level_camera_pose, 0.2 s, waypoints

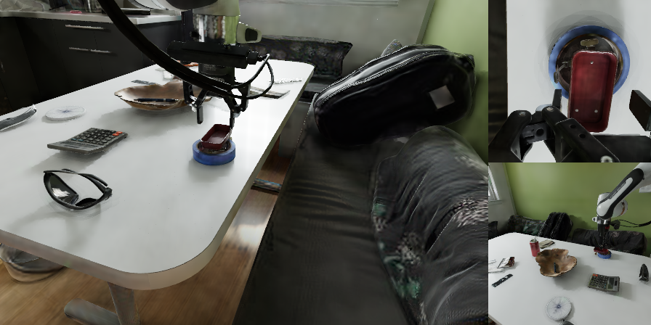R -55 250 593, -3 100 -1, -97 -2 23, 71. Camera 322, 2 51 86, 100 -4 0
R486563398497600499403498523071

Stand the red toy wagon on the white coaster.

R487568400500600500403500526072
